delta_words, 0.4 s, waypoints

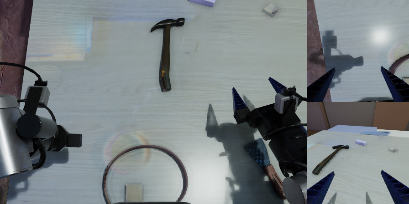R 302 710 296, -28 25 93, 96 -1 29, 103. L -205 733 152, 0 97 23, 100 0 -2, 103. Camera 902, 5 94 33, 100 -6 0

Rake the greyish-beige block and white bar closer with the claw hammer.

L left 44 up 9 away 28 tipaway 2 ccw 1 open 1
